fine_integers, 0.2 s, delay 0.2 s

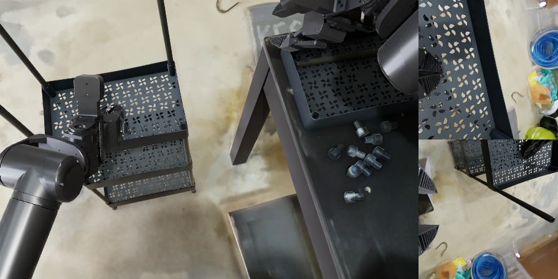R 586 -188 848, 44 44 -78, 90 -24 37, 41. L 564 170 610, 66 -13 -74, -19 -98 0, 0. Camera 147 -4 1467, 35 -4 -94, -12 -99 0
58606,-18802,84765,-22094,-19106,-10143,4119,56400,16981,60983,28515,-2784,11029,0

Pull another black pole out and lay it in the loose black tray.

60993,-7131,82344,-20811,-12344,-14950,4180,56387,16976,60982,28514,-2784,11028,0
